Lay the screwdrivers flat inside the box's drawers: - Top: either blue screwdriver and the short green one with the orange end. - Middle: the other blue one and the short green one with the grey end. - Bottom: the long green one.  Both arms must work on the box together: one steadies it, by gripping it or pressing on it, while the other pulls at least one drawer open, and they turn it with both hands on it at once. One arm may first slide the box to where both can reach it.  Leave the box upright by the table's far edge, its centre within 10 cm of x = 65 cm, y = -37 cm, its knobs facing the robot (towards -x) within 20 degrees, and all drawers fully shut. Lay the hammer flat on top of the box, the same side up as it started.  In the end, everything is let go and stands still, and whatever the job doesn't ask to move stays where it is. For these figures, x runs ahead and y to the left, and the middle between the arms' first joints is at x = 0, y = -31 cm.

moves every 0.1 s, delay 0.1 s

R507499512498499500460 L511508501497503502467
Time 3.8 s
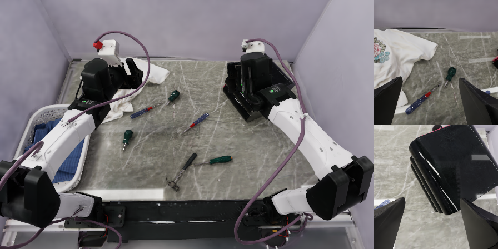C560 R557650385516546588597476494083 L456647391524523594596480481083

R515498523496498500460 L522516501494506504467
R521497533495496500460 L532523502491509506476
R523492538495495500460 L536523502490510508500
R519489536496492501460 L534518502492510508500
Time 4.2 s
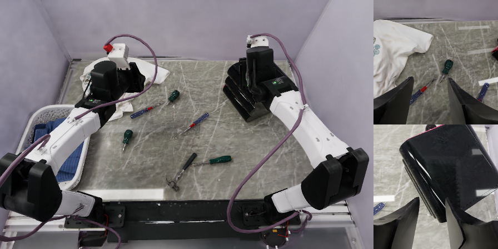C560 R563652391518550585597477494031 L463654391528532591595481477050

R518488535497491501477 L533515501493510509500
R519491534497490501500 L533516500493511509500
R520493533497490501500 L534517500493511509500
R520494533497490501500 L534518499493512509500
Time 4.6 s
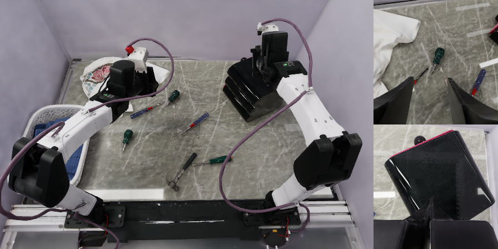C560 R571651402514555583598479498000 L474662391535543583594485468050

R521495533498491502500 L534518498493512509500
R521495532499491502500 L535518497493512510500
R522496531499491502500 L535517496493513510500
R523497530499491502500 L536518495493513509500
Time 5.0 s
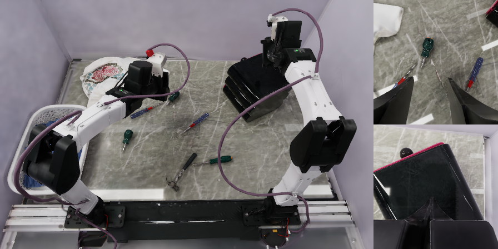C560 R582653413509559580598482503000 L487670390540555574590490458050

R524498530500491502500 L534519495493513509500
R524500529500491502500 L534520494493514509500
R525502527500491502500 L535521493492514509500
R525503527501491503500 L535521492493514509500
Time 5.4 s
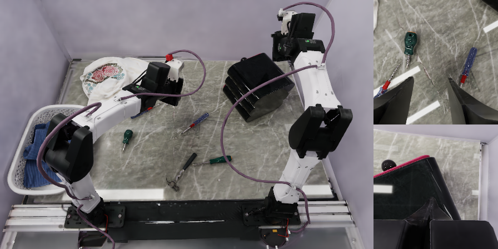C560 R590654421505560580599485506000 L496677388542563565586494450050

R525505525501491503500 L535521491493514509500
R525507524501491503500 L534522490493514509500
R525509523502491503500 L533522489492514509500
R514504515502492502500 L522514492494511506500
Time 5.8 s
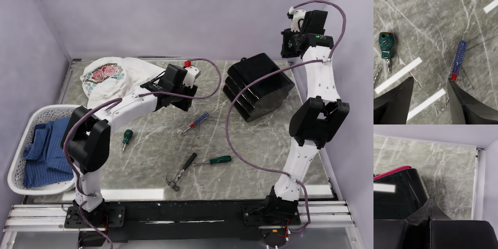C560 R602659430499561579599489510000 L508686386543572554579497439050

R512505512502492502500 L519513491495510506500
R511502511502492501500 L517512491495510505500
R511499514504492501500 L520510493496510505500
R507499510503493501500 L515508496497508503500
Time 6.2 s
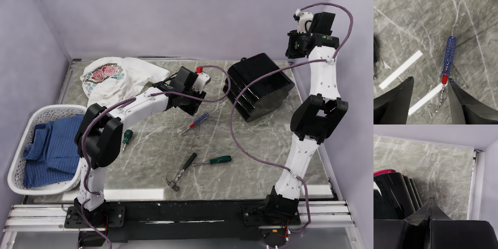C560 R607663433495561579599491513000 L513691384543577547575499434050

R503499504502495501500 L513508493497507503500
R499495502502496500500 L511506493497507503500
R496490503503496499500 L512503495498506502500
R496489503504496499500 L512503496498506502500
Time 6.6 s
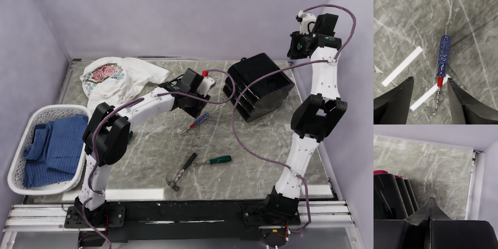C560 R610665434493562578599493514000 L516694382542580543572499431050

R496489503504496499500 L510504495498506502500
R497491503503497499500 L510504495498506502500
R498492503503498499500 L510504495498506501500
R499492503503499499500 L509503496498506501500
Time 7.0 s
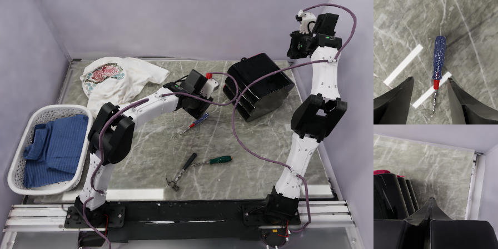C560 R610663434492560579598492516000 L518697381541582540570500429050

R499498502 L508501497498505500500
L506498498499504500500
L505497499499503500500
L504496499500503499500
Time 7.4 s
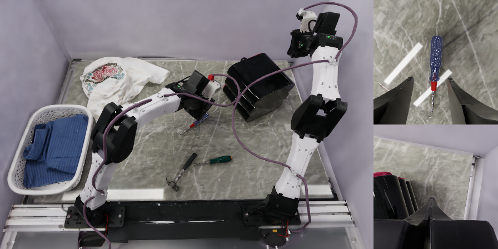C560 R609663435491560580598492517000 L519698380541583538569499427050

L504496499500503499500
L503498499
R499502499 L503498499
R499502499 L502498499
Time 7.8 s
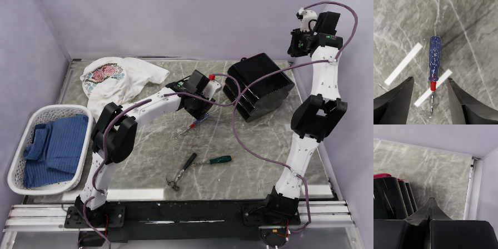C560 R610662435491559580598491517000 L520697380542583537567499426050

R499502498
R499498499
R499498499
R499497499
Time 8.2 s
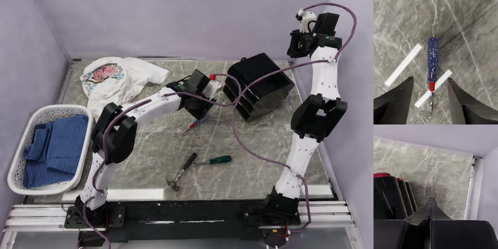C560 R610663435491559580598491517000 L520697380543582537567499425050

R499497499
R499497499 L502510501500501500500
R499497499 L505520503
R500497499 L507529504500503500500
R500497499 L509536505500503500500
R501497499 L507530503
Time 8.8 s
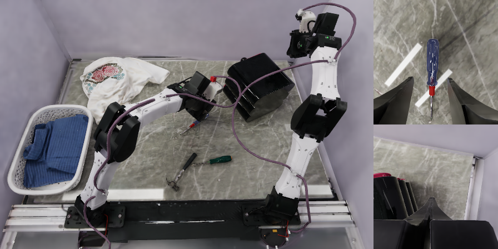C560 R609663435491559580598491517000 L521703381543583535566499424050

R501497499 L505523502
R501497499 L504516502
R501497499 L504513503
R500497499 L503515502
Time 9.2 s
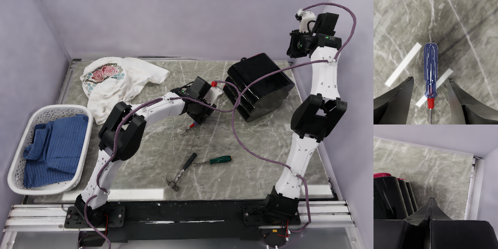C560 R609663435491559580598491517000 L522707381543583535565499424050

R501497499 L502518501
R501497499 L501516500
R501497499 L501512500
R501497500 L500508499500501500490
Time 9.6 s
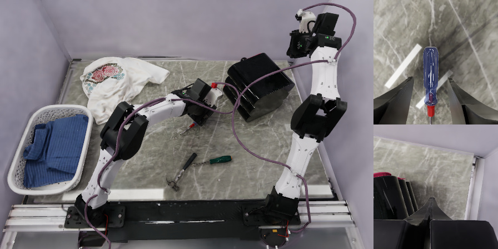C560 R609664435491560580598492517000 L523711382543583535565499424050

R501497500 L500506499501501500490
R501497500 L500506499500500500493
R501497500 L500506499
R501497500 L500503500
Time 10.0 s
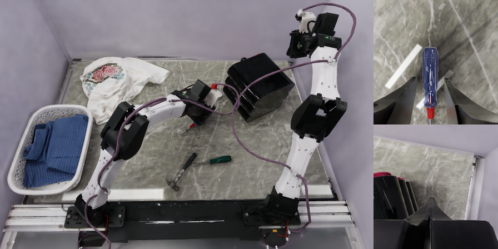C560 R609664435491560580598492517000 L523711381543583535564499423040

R501497500
R500497500 L500501500500500500490
L500501500500500500490
L499501500500500500493
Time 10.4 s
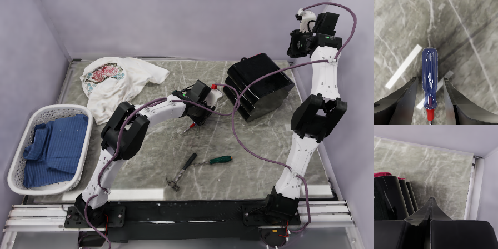C560 R609663435491560580598491517000 L523712382544583535564499423031

hold
hold
hold
R498512501498499501500 L499500500500500500468
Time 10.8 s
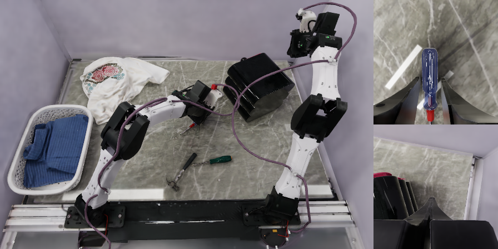C560 R609663435491559580598491517000 L523712382544583535564499423031

R496524501497499501500 L499500500500500500469
R492535499495499502500 L499500500500500500480
R489544498493499502500 L499500500500500500481
R485537498493499502500 L496487497500500500481
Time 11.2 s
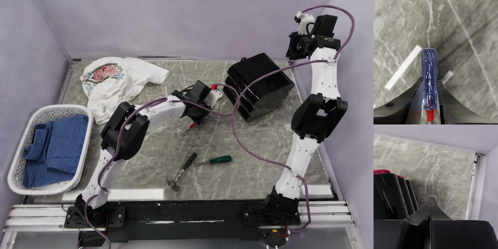C560 R608669433491563577598493518000 L523712382544582535564499423019

R483526498494500502500 L494473494500500500481
R483518497495500502500 L488463489499496501490
R484516495495500502500 L482453484498492501490
R479515493494499501500 L476451480498484501490
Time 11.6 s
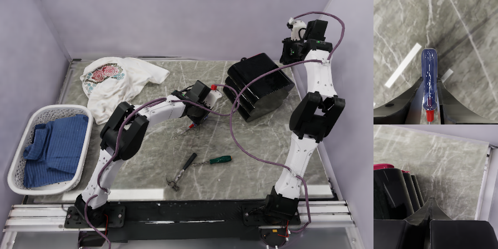C560 R604673433489566575598495519000 L522711380542584534564498423019

R474513493494497501500 L473452478499477500490
R464512491493495500500 L470462477499473500490
R457513488492493500500 L469472476499470501490
R457515485491492500500 L467478478499468501490
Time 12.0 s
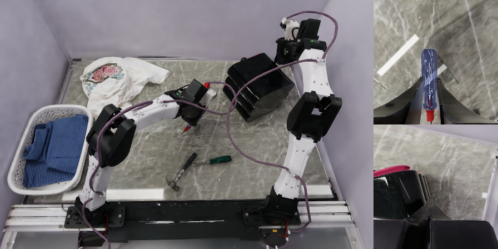C560 R596672433488567573597493522000 L514703371534586538578497437019

R455516483490492501500 L466479480501467500490
R450521481488490502500 L465478481503467499490
R446526478486489502500 L465476482505467499490
R444530474484488503500 L465476484507467498490
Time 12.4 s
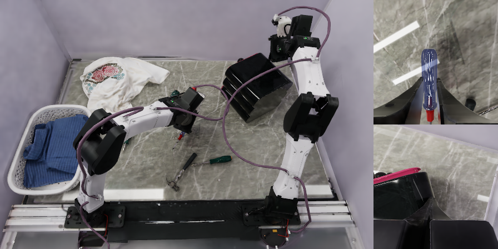C560 R589668432488566574596489526000 L504702363520588543592498460019

R444532471483488503500 L465478484508466498490
R446536467481488503500 L465489486508468498490
R447540466480488502500 L466499488509469498490
R457541467480490502500 L475512494508476498490
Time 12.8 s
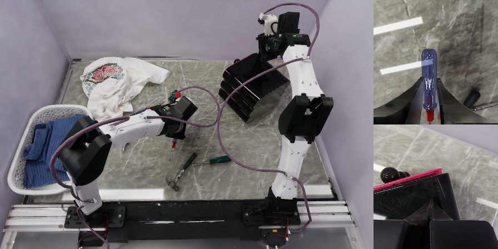C560 R576666429482568572593489534000 L495702357509587548598499482019

R466541470481492501500 L485520501509482497490
R475540472481494500500 L496513509509488496490
R480540474482495500500 L502506513509492496490
R485540477483496500500 L504502514508494497490
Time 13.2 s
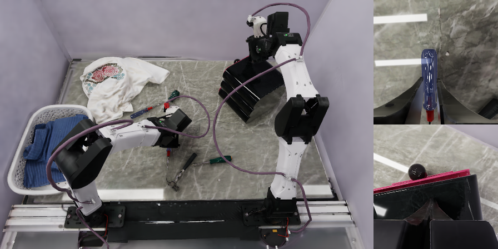C560 R567666425478571567591490540000 L489711354502586551600499496019

R489540479483497500500 L503504512507495499490
R502534485484497500500 L500503509505496500490
R514527489484497500500 L499500508504496500490
R520517489487497501500 L498498506503496501516
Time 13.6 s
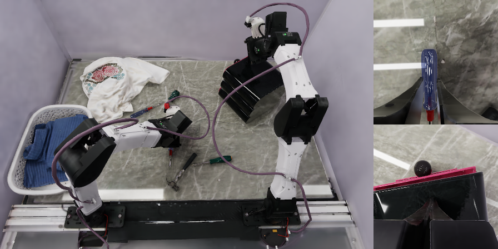C560 R567665423478573565591491541000 L491712355504584553600497497019

R523509490491497501500 L497498505503496501516
R525506482492499501500 L497498504503496501516
R522498481495499501500 L497497505503496501500
R520492478498501501500 L496484504502497501500
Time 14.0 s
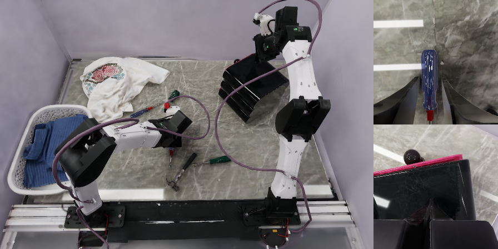C560 R575662421479576562592493539000 L491712356503584554600497499034

R520486473500504502500 L497471503502498501500
R521490468501507502500 L500458504501500501500
R522496470503510503500 L505446507501502499500
R523506472503513504500 L512443516500507497465
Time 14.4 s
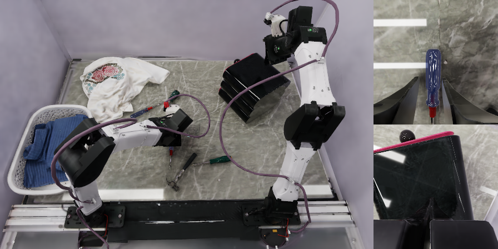C560 R580656411482575564593492536000 L490709356501584554600499500034

R524513474503515504500 L515449520499512497465
R522518476503516504500 L518461524496518498478
R521520475503516503500 L518472526495521499500
R519522475504515503500 L518483528494524500500
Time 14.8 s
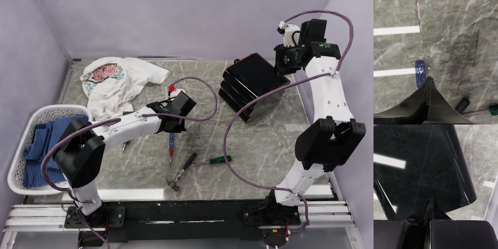C560 R586656399488573568597494523000 L497694364510582556599494492000

R518523475504515503500 L518487527495526500500
R514519486503511503500 L518484528497528499500
R510515498501507502500 L520479530499528497500
R506514507500504501500 L520476532501528496500
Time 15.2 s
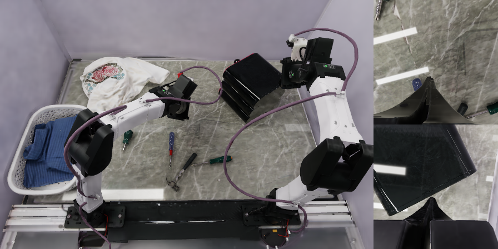C560 R590657389496568573599495510000 L502690376522584550595493471000

R504518507498502501500 L519476532503529496500
R504520505497502501500 L517478532504529496500
R504521504496502501500 L516478532505529496500
R503520503496501501500 L516476533507529495500
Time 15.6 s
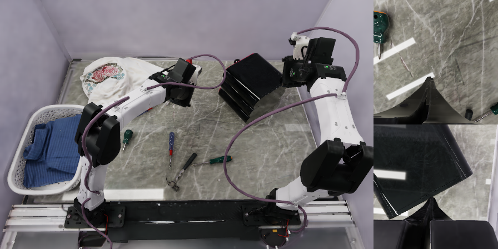C560 R590657391496567574599496509000 L507685388535581547586491450000

R503517503496501501500 L515475532508529495500
R502513502497501501500 L511480520506524496500
R501507501 L510481517506522496500
L510483514506521496500
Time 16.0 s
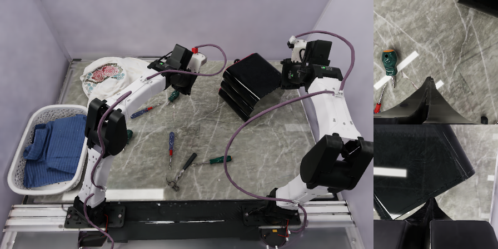C560 R591662391496570572600497508000 L510681397546577545576493436000

L511481516507520495500
L508483513506517496500
L506485510506515496500
L506485508505514496500
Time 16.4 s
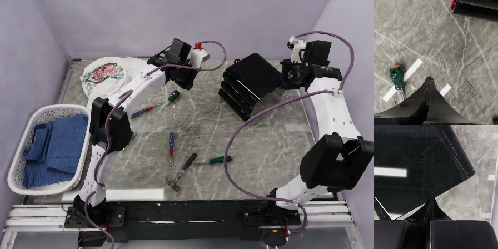C560 R591662391496570572600497508000 L512679402553573543567495426000

L506485507505513496500
L506484508505512496500
L505485507505512496500
L505485507505512496500
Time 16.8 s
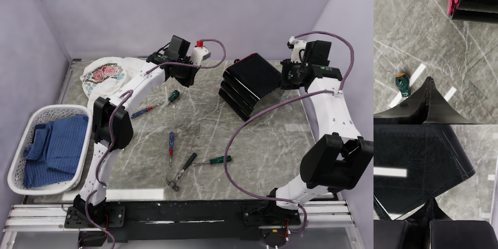C560 R591662391496570572600497508000 L513678405557570542560498420000

L505486506505511496500
L504487504504510497500
L503489501502508497500
L503488500502507497500
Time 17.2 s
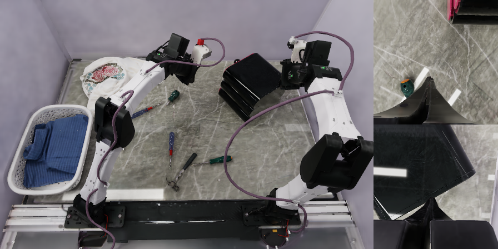C560 R591662391496570572600497508000 L514677407560569541557500418000

L502489498501506497500
L501489499501505497500
L501489499501505497500
L501490500501504497500
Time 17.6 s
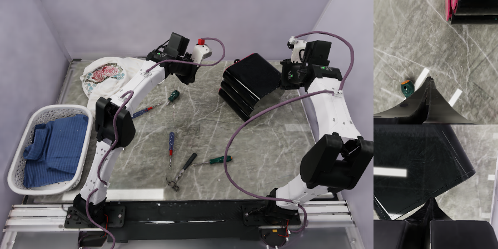C560 R591662391496570572600497508000 L514676407561569540555500416000

L501493499501503498500
L502498498
L502500498
hold
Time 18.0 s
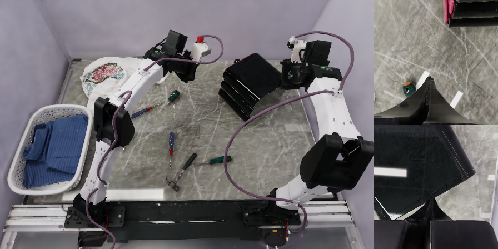C560 R591662391496570572600497508000 L515674407564567538552499415000

hold
hold
R503497513499500505500
R506494526498501511500
R509494539498503516500
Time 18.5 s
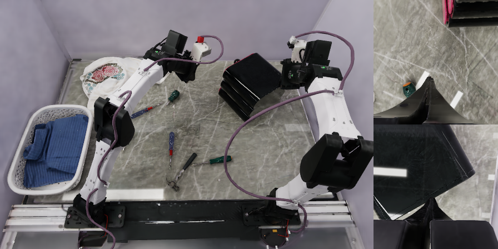C560 R592661393496570572600498507000 L515674407564567538552499414000

R508499541496503520500
R505505537495502523500
R504506535494501525500
R506509533494501527500
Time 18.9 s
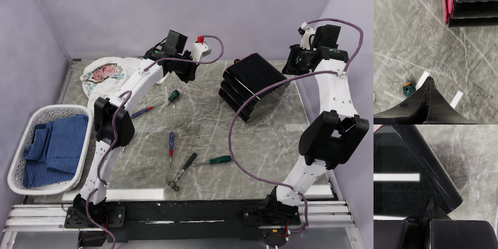C560 R597660407490569572599513501000 L515674407564567538552499414000

R506512531494501528500
R503518527494502530500
R499521524493502531500 L499498501
R494523521494502532500 L499498501
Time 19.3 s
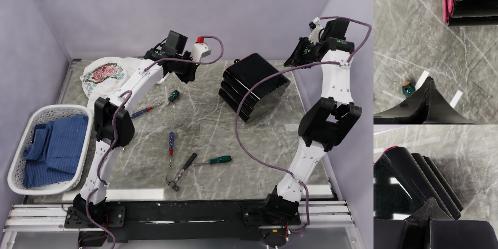C560 R604665420477567570592538494000 L514675407564567538552499414000

R491522520495502532500 L500498501
R486523517495502532500 L500498501
R483520520496502532500 L500498501
R480518521498502531500 L499498501
